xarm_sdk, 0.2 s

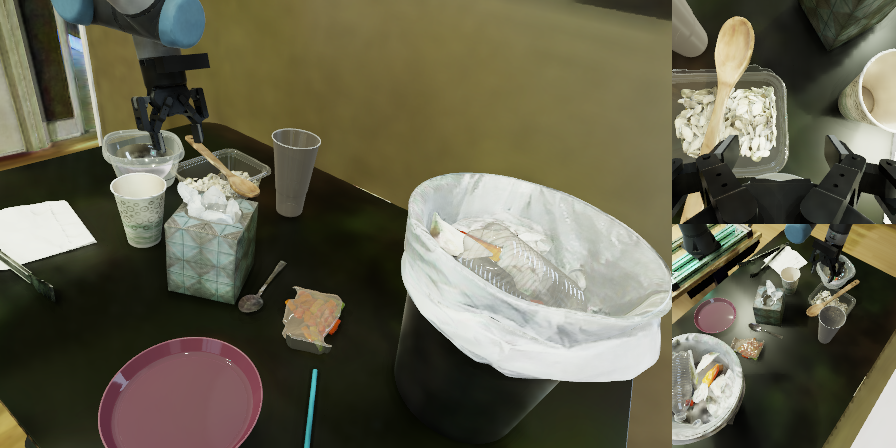R 570 203 141, 0 -30 -95, -100 -3 1, 76. Camera 128 -482 507, 70 46 -54, 63 -77 15
arm.set_servo_cartesian([570.3, 203.2, 140.6, 179.7, -17.3, -88.0])
arm.set_gripper_position(757)

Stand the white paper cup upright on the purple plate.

arm.set_servo_cartesian([469.8, 218.4, 149.6, 180.0, -37.2, -75.1])
arm.set_gripper_position(847)
